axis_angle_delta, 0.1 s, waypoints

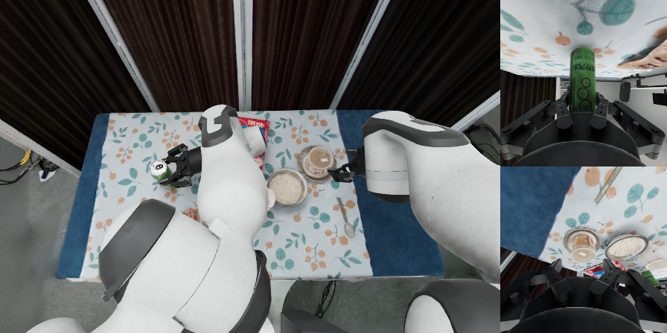R 539 -284 125, 41 40 -82, -70 72 0, 85. L 487 255 99, -23 91 -34, -97 -25 0, 52. Camera 188 -23 878, 39 1 -92, 5 -100 1

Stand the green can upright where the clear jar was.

right position: 0.0 0.0 0.0; rotation: 0.02 -0.17 0.98 0.3; gripper: 8.5
left position: 0.1 -0.2 0.2; rotation: 0.94 0.25 0.22 0.1; gripper: 8.5
